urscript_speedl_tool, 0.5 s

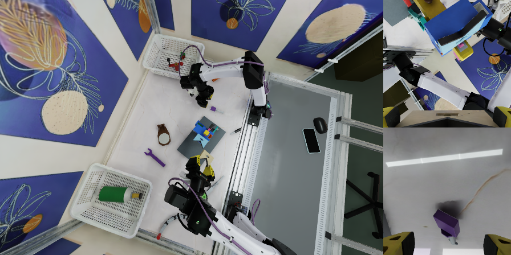R 94 791 346, 31 93 -21, 47 5 88, 47. L 46 612 -5, 26 45 85, -65 -57 50, 67. Camera 847, -1 97 23, 100 1 0

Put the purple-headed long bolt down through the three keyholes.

speedl(in_tool([-0.001, 0.000, 0.001, -0.02, 0.00, 0.00]), a=5) # right
rq_move(125) # right
speedl(in_tool([0.000, 0.000, 0.000, 0.00, 0.00, 0.00]), a=5) # left
rq_move(184) # left
